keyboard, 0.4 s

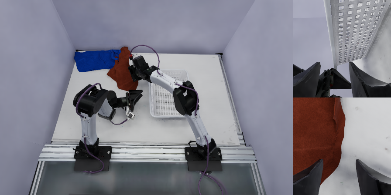R -46 897 621, -33 71 62, 88 1 47, 54. L -19 864 461, 98 4 18, -4 100 -1, 46. Camera 961, 2 89 45, 100 -2 0

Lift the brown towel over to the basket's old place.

R> s1 L> x1
